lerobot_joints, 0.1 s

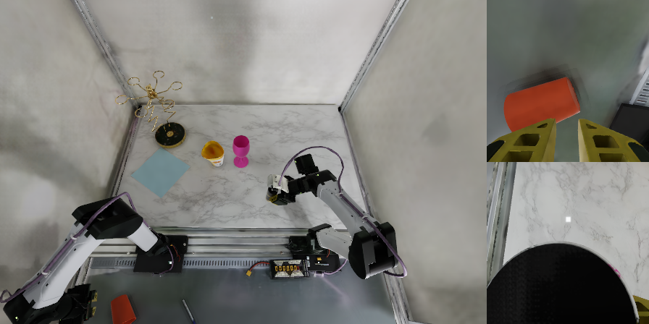R joints 19 64 40 -46 -42 -64, 174 -129 118, 4 71 -70, 100 -3 2, 40. L joints 145 84 67 -72 -1 44, -199 451 119, -1 0 -100, 99 16 -1, 15. Camera -159 -6 948, 50 -1 -87, 0 -100 1
{"right_j1.pos": 18.6, "right_j2.pos": 63.9, "right_j3.pos": 39.6, "right_j4.pos": -46.4, "right_j5.pos": -42.2, "right_j6.pos": -64.0, "right_grip.pos": 43, "left_j1.pos": 144.6, "left_j2.pos": 84.5, "left_j3.pos": 67.2, "left_j4.pos": -72.3, "left_j5.pos": -0.9, "left_j6.pos": 43.8, "left_grip.pos": 16}

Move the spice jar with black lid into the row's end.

{"right_j1.pos": 8.0, "right_j2.pos": 72.8, "right_j3.pos": 46.3, "right_j4.pos": -40.5, "right_j5.pos": -40.1, "right_j6.pos": -58.1, "right_grip.pos": 0, "left_j1.pos": 144.7, "left_j2.pos": 82.4, "left_j3.pos": 63.3, "left_j4.pos": -69.0, "left_j5.pos": -4.8, "left_j6.pos": 62.5, "left_grip.pos": 34}
